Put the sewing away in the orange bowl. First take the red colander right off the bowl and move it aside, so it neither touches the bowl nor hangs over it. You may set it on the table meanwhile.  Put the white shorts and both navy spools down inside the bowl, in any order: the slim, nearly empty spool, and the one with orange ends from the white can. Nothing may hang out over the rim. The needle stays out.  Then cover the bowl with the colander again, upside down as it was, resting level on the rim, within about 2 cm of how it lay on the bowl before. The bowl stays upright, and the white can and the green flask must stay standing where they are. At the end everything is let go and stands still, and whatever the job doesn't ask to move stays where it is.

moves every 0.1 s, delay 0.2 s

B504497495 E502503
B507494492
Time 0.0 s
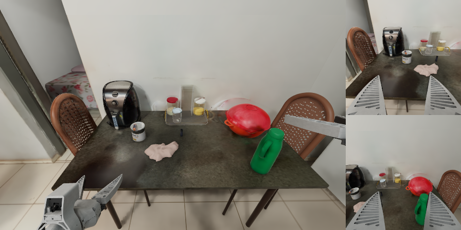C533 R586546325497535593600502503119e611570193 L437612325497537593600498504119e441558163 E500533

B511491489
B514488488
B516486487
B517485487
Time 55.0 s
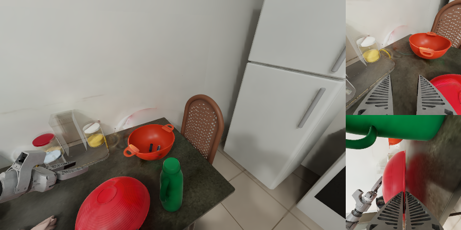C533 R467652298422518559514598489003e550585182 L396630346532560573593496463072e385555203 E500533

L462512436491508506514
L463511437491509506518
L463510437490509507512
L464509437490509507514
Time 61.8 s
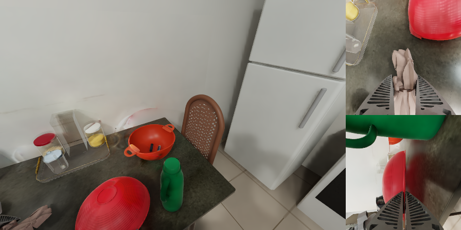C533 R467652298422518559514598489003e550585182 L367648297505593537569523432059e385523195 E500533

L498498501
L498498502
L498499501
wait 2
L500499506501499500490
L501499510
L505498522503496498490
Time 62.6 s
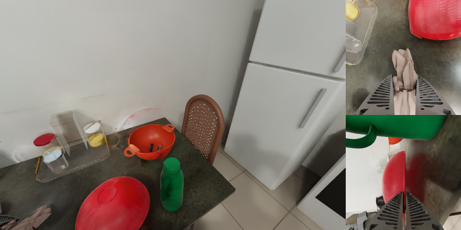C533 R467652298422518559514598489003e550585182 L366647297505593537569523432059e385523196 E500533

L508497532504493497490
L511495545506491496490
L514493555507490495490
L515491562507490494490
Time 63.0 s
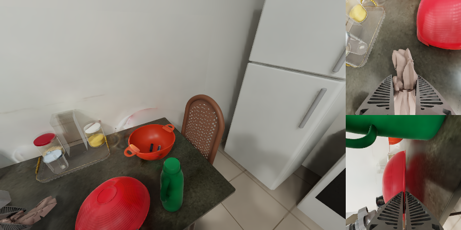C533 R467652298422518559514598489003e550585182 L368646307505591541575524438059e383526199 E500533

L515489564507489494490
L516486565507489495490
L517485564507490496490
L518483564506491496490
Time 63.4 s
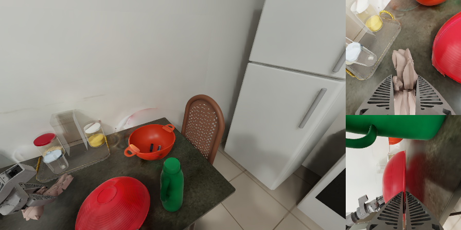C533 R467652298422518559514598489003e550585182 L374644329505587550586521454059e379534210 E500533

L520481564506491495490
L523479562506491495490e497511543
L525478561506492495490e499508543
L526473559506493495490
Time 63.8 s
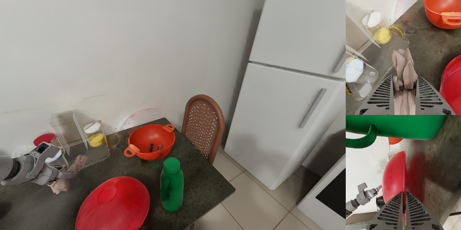C533 R467652298422518559514598489003e550585182 L383640352505583556593516468059e377539227 E500533

L526472556506494496490
L528473551505495497490
L528472549504496497490e504487541
L526469547504497498490e503507535
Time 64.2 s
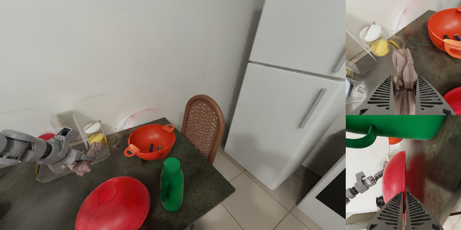C533 R467652298422518559514598489003e550585182 L396636371506580559597509478059e377539243 E500533

L534463551504497496490e503530535
L543460553504497495490e507539540
L549461551503498494490e511537546
L550463546502500495490e515524547
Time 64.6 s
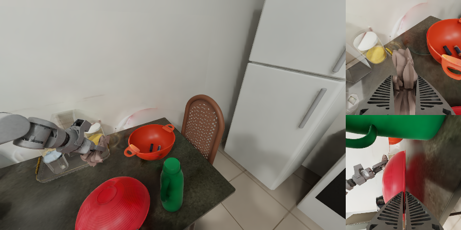C533 R467652298422518559514598489003e550585182 L405633382505580559598506484059e379540256 E500533

L543471537500500496490
L540477531499500497490
L542481528499500498490
L544485525498501499490e520492541
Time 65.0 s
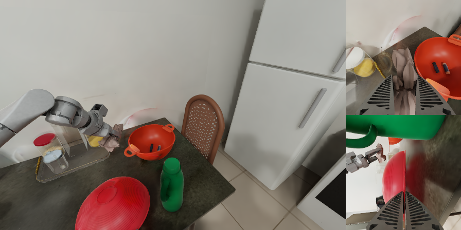C533 R467652298422518559514598489003e550585182 L421624396508581558599500486059e384550273 E500533

L545487524497501499490e522485542
L539481528499499501490
L543484526499499502490
L549491521498500502490
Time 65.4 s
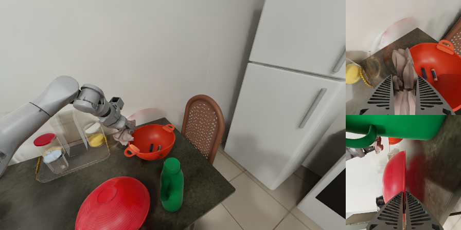C533 R467652298422518559514598489003e550585182 L438621404509584554599499485059e393549290 E500533

L550495520497499503490e535476539
L549501517498498505490e534460536
L540494522502496505490
L527501520503497504490
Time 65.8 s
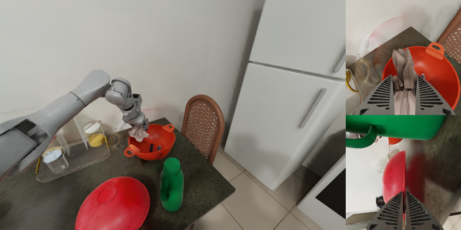C533 R467652298422518559514598489003e550585182 L457624410504587548599503486058e406545304 E500533

L518515514502498502490e522493513
L509531506e514502507
L503532506
L499535503
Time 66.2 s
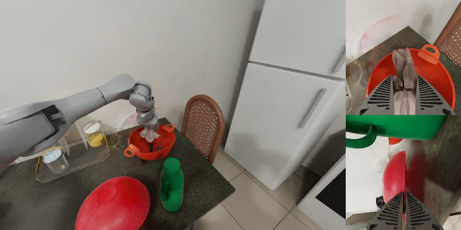C533 R467652298422518559514598489003e550585182 L467630414499587549599508489058e416538312 E500533

L499540499
L499534499
L499527500
L499521501
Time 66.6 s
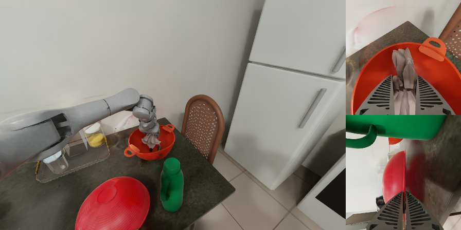C533 R467652298422518559514598489003e550585182 L467643416498587550599508490058e419542313 E500533

L499519500
L499516500
L499514500
L499508501
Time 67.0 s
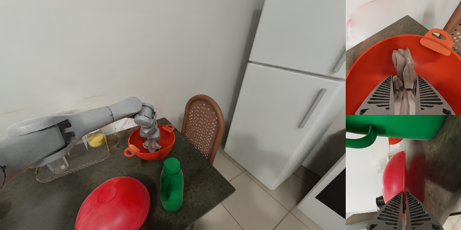C533 R467652298422518559514598489003e550585182 L467651415499587550599507490058e421546313 E500533

L499504501
L498501501
L498501501
L498501501
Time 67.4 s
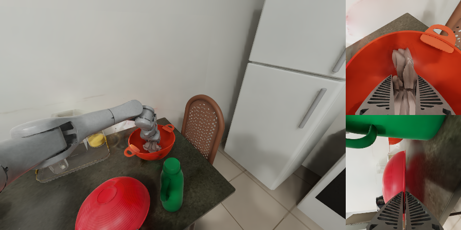C533 R467652298422518559514598489003e550585182 L467654415499587550599507490058e421547313 E500533

hold
L499500501500500501535
L500500500500500501535
L500499500500500501529
L500499501500500500506
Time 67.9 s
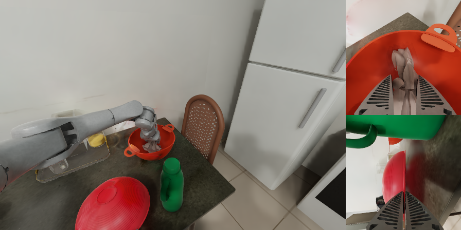C533 R467652298422518559514598489003e550585182 L467654415498587550599508490075e422547313 E500533

hold
hold
hold
hold
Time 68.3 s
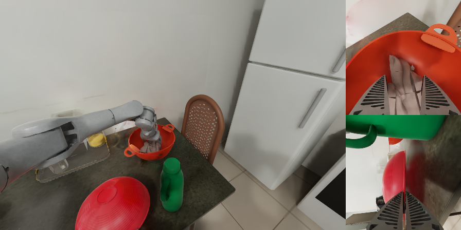C533 R467652298422518559514598489003e550585182 L467654416498587550599508490091e422547313 E500533

hold
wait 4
L500499500500500500521
L500499500500500500521
L500494497500500500517
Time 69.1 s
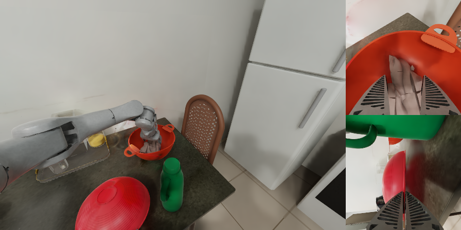C533 R467652298422518559514598489003e550585182 L467654416498587550599508490096e422547313 E500533

L500488495500500500508
L501477492500500499505
L500468489
L490465490500499497500
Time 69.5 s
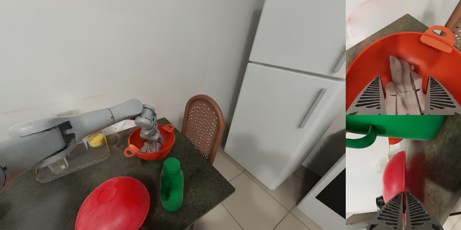C533 R467652298422518559514598489003e550585182 L467651414498587550599509490116e419546313 E500533

L480465493500499495500
L461464495500498493500e462476480
L449463495500497492500e458474473
L439467494501495493500
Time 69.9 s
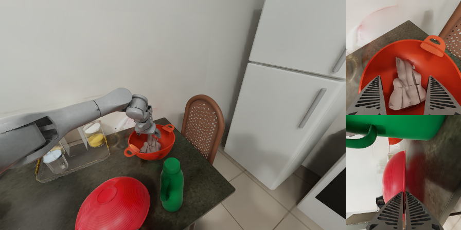C533 R467652298422518559514598489003e550585182 L463637411502587550599503490117e410541308 E500533

L439474491501494493500
L440487486501493495500
L440496484500492496500
L442502481500491497500
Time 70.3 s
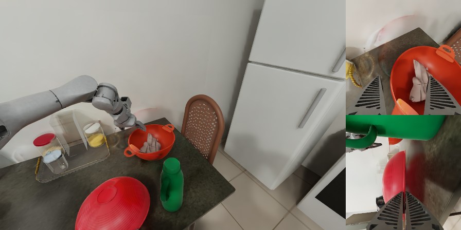C533 R467652298422518559514598489003e550585182 L444626409508586551600494495117e396533298 E500533

L442503481501491498500
L443506478501491498500
L440506477501490499500
L438505474500490501500e486497465
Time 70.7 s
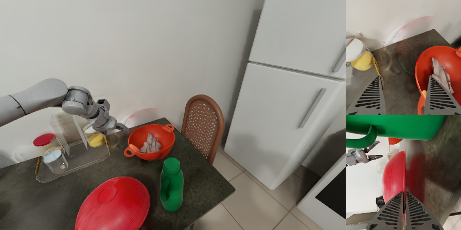C533 R467652298422518559514598489003e550585182 L419626401505585553599490507117e385530283 E500533

L437503471500490502500e488495465
L440511459496492502500
L441503459496492503500
L446492458495494504500
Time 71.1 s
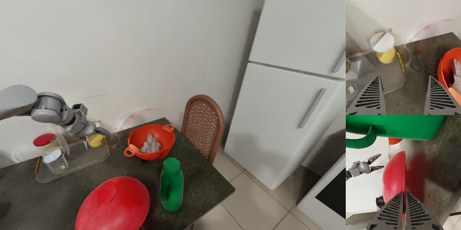C533 R467652298422518559514598489003e550585182 L395626391497584553598491519117e380528269 E500533

L446507440489496505500
L450513432486498505500e498511474
L453509433485499505500e498508478
L466512443486499503500e498507485
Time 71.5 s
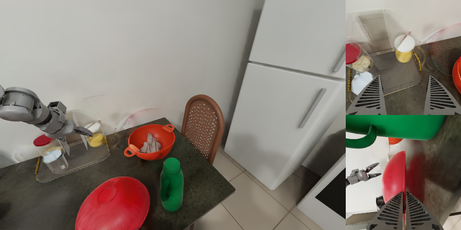C533 R467652298422518559514598489003e550585182 L378618382490585552597495525117e379528259 E500533

L482515460490500501500
L496506486496500500500
L499504494e499505500
L501498501e499506499
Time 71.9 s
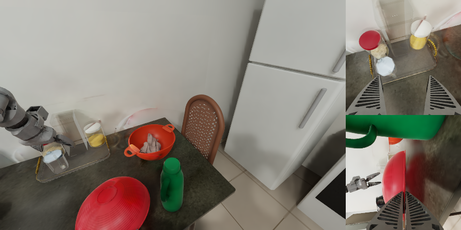C533 R467652298422518559514598489003e550585182 L366620366486590541597503526117e378529254 E500533

L503499501
L502500500
L502500500
hold
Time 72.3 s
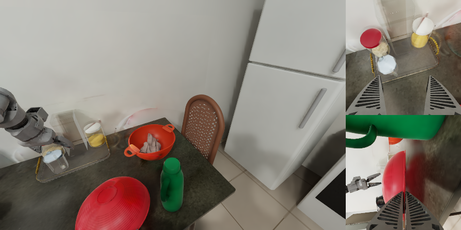C533 R467652298422518559514598489003e550585182 L366620365486591540596504526117e378530254 E500533

hold
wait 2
R500496500
R500491500
R499479500
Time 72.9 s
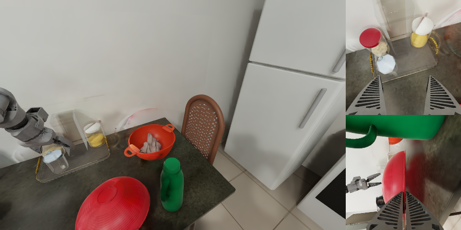C533 R467652298422518559514598489003e550585182 L366620365486591540596503526117e378530254 E500533

R499470500
R499457504501499502498
R498449508502498504498
R500444511503498504498
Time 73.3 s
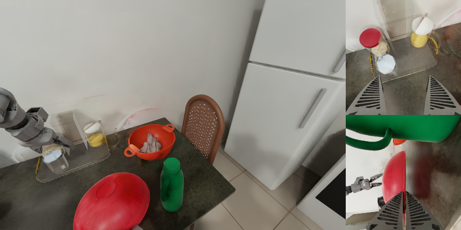C533 R467643299422518559515598489003e550583180 L366620365486591540596503526117e378530254 E500533

R501444512503498503498
R503442514503498504498
R506442516503498504498
R509443520504499504498
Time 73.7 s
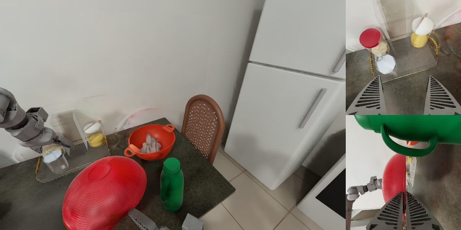C533 R466621304419512557509599493003e550582179 L366620365486591540596503526117e378530254 E500533

R512444523505500504498
R516448528504501504498
R518451532504502504498
R522456538505502504498
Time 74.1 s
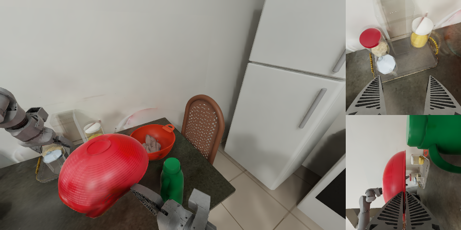C533 R470599312418505557503600497003e547586184 L366620365486591540596503526117e378530254 E500533

R524460541505502504498e508532540
R525469546505502503498e514534547
R527477550504502503498
R527485553504501503498
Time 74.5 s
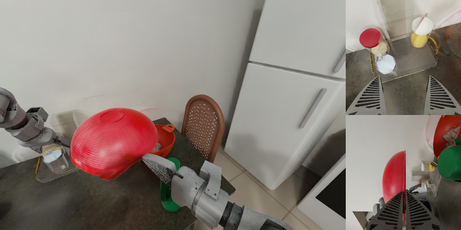C533 R479582326419497559497600501003e547596197 L366620365486591540596503526117e378530254 E500533

R527490555504501502498
R527499556503501501498
R526503556502501501498
R523512553
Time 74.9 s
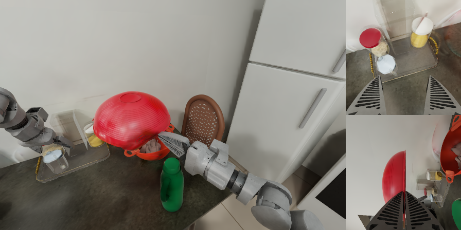C533 R490578347421491560493600505003e553606218 L366620365486591540596503526117e378530254 E500533

R521519550502499501498
R517530546
R514536544
R510541538500499499498
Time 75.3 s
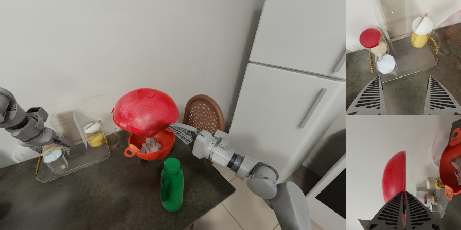C533 R498585367421489560491599506003e560610238 L366620365486591540596503526117e378530254 E500533

R507544535499499498498
R500548527
R493551521499500499498
R492551517498500498498
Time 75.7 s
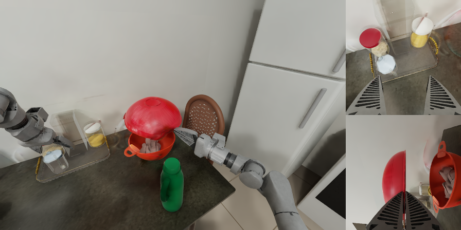C533 R502601381420491560493600506003e563609251 L366620365486591540596503526117e378530254 E500533

R491549515
R493540511499501498498
R495533508
R497521505
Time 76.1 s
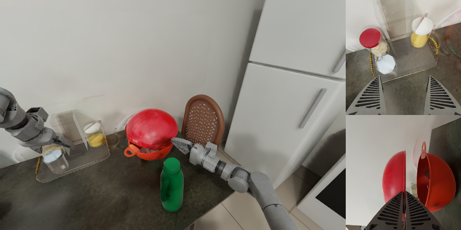C533 R498623387420494559495600504003e564608259 L366620365486591540596503526117e378530254 E500533

R498514503
R500505503
hold
hold
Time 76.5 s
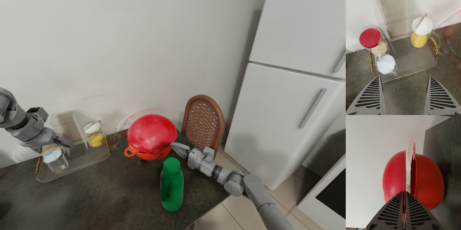C533 R497633389420495560497600503003e563607263 L366620365486591540596503526117e378530254 E500533

hold
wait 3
R500504499
R500508499
R501512499
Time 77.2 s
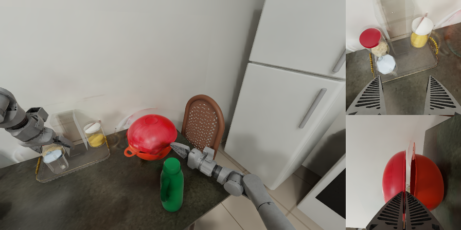C533 R497633389420495560497600504003e563607263 L366620365486591540596503526117e378530254 E500533

R502513499
R502512500
R501510501
R500508501
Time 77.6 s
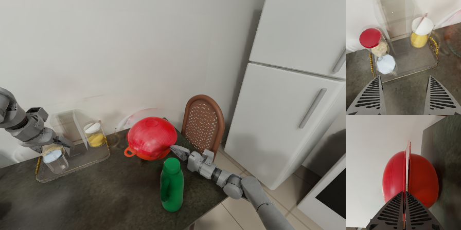C533 R497638389420495560497600504003e563606264 L366620365486591540596503526117e378530254 E500533

R500507501
R501503501
R501502501
hold
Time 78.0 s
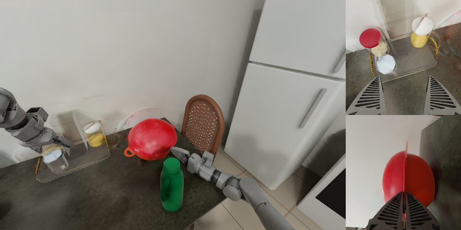C533 R497641389420495560496600504003e563606266 L366620365486591540596503526117e378530254 E500533

hold
R500501499499500500514
R500501499499500500510
R501500499500500500516
R502500499500500500509
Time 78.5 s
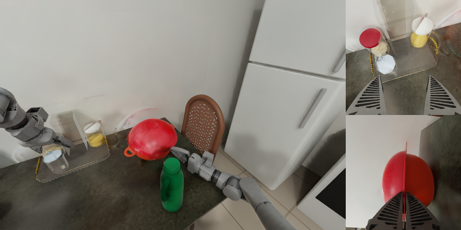C533 R497641389420495560497600503004e563606266 L366620365486591540596503526117e378530254 E500533

R505501497500500500509
R507501495500500500505
R516500489
R524499483
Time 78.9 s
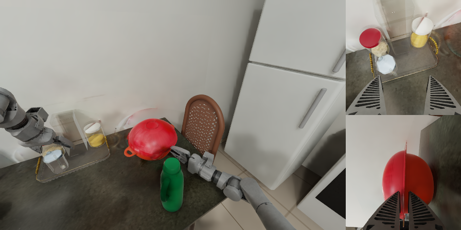C533 R498641388420496560497600503022e564606265 L366620365486591540596503526117e378530254 E500533

R527501479
R527502479
R520501484
R513501489
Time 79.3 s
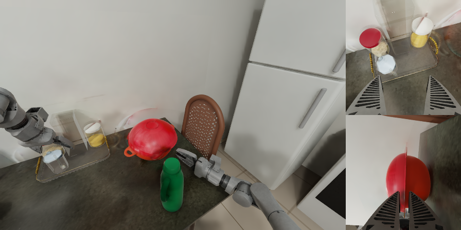C533 R505641383420495560497600504023e568607260 L366620365486591540596503526117e378530254 E500533

R506500495
R503500499
R502498500
R502499500
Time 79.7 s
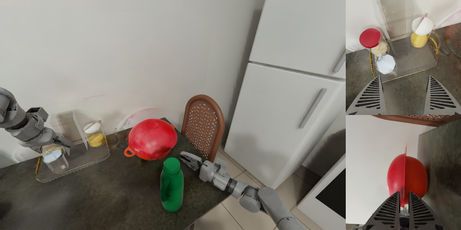C533 R510641378420496560497600503023e572608256 L366620365486591540596503526117e378530254 E500533

R502499500
hold
hold
hold
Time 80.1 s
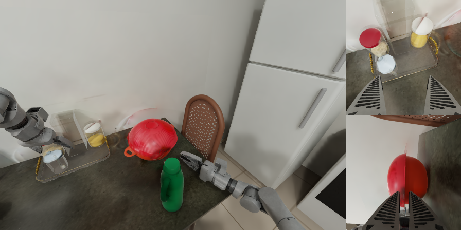C533 R511641378420495560497600503023e572608256 L366620365486591540596503526117e378530254 E500533

hold
hold
hold
hold
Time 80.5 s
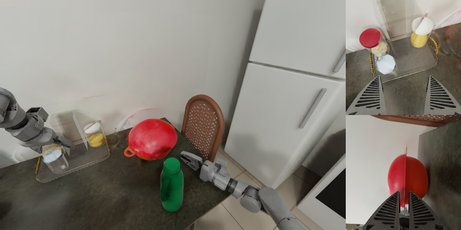C533 R511641378420495560497600504023e572608256 L366620365486591540596503526117e378530254 E500533

hold
hold
hold
hold
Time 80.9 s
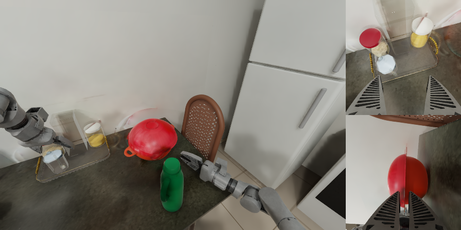C533 R511641378420495560497600503023e572608256 L366620365486591540596503526117e378530254 E500533

done
